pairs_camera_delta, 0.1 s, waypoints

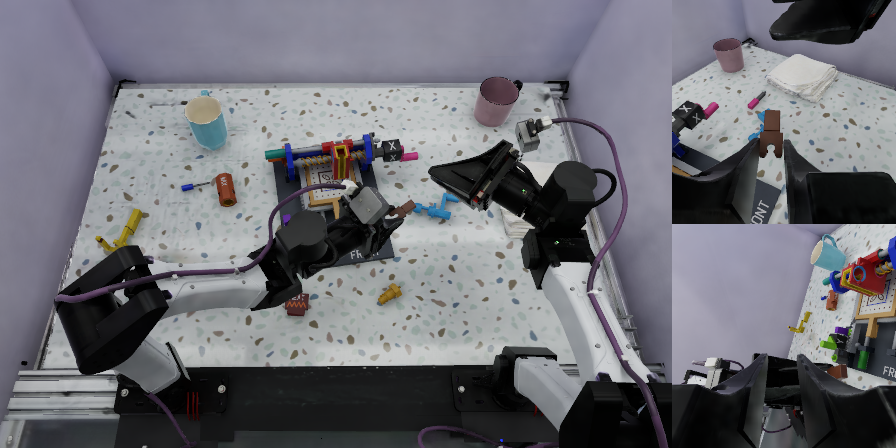R 164 -85 797, -76 -56 33, 27 19 94, 30. L 99 -16 858, 82 -49 29, 57 73 -38, 21. Camera 949, 0 -48 -88

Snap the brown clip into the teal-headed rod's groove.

R: position x=+1 y=+5 z=+6 rotation rx=-1.6 ry=-0.2 rz=+0.1 grip=-1 | L: position x=-3 y=-31 z=-31 rotation rx=+4.3 ry=+3.4 rz=-4.0 grip=-21
